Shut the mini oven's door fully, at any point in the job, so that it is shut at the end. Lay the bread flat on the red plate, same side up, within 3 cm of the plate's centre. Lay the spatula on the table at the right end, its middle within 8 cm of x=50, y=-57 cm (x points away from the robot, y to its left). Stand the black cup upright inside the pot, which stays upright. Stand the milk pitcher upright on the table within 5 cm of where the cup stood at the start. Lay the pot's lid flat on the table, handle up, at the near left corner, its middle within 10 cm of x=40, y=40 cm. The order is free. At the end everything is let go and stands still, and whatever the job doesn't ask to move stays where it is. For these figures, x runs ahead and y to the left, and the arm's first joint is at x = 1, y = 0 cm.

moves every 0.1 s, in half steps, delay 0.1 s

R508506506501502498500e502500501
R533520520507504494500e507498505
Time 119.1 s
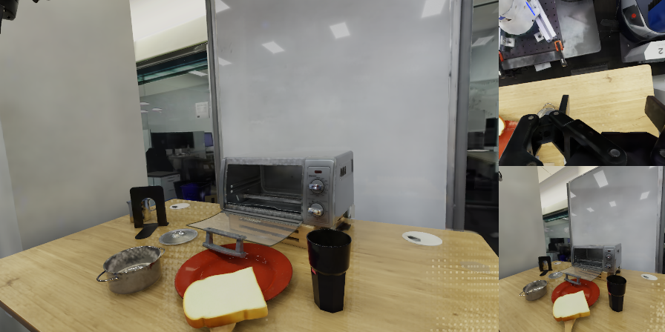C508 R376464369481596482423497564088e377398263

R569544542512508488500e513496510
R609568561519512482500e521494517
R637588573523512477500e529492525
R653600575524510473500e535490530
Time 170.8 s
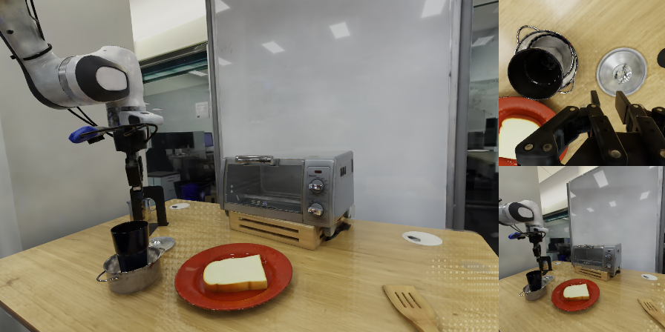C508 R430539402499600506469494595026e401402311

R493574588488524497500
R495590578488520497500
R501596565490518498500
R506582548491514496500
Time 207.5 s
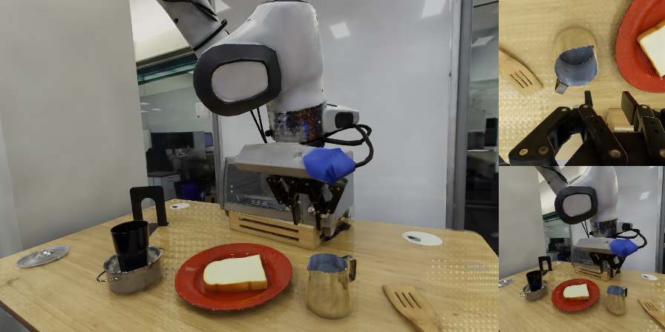C508 R529545355512595529418493557040e435413303

hold
hold
hold
hold
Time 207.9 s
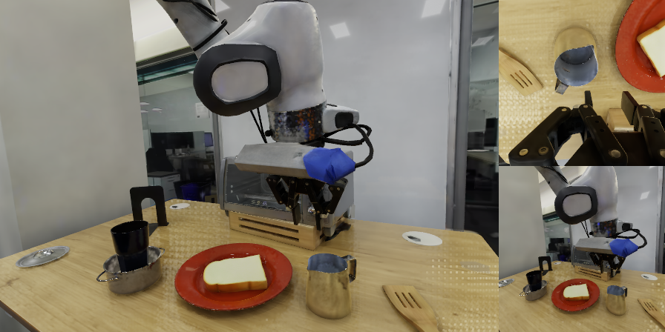C508 R529545355512595529418493557040e435413303

hold
hold
hold
hold
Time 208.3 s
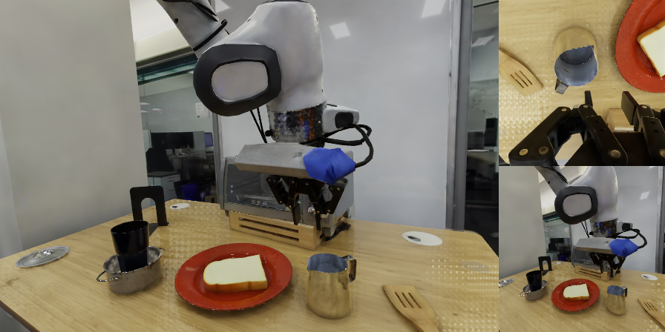C508 R529545355512595529418493557040e435413303

done
